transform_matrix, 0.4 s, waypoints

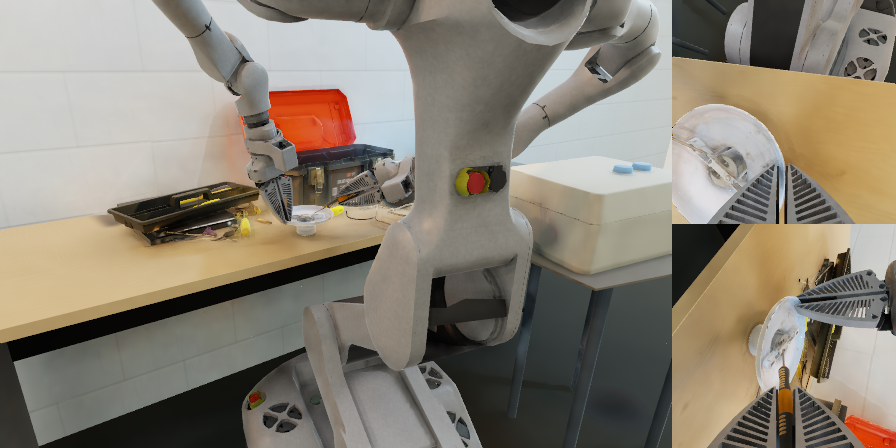R 490 -24 95, 66 63 -41, 18 41 90, 14. L 498 126 58, 8 -23 -97, -34 91 -24, 6. Camera -496 372 406, 88 -34 -34, -36 -93 0
right matrix: -0.734 0.176 0.656 0.490 0.661 0.406 0.631 -0.024 -0.156 0.897 -0.414 0.095; gripper: 0.014
left matrix: -0.937 -0.339 0.080 0.498 -0.349 0.909 -0.228 0.126 0.004 -0.241 -0.970 0.058; gripper: 0.006

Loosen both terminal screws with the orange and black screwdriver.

right matrix: -0.722 0.224 0.655 0.484 0.682 0.396 0.616 -0.044 -0.121 0.891 -0.438 0.110; gripper: 0.000
left matrix: -0.937 -0.340 0.082 0.498 -0.350 0.908 -0.229 0.126 0.003 -0.243 -0.970 0.058; gripper: 0.017
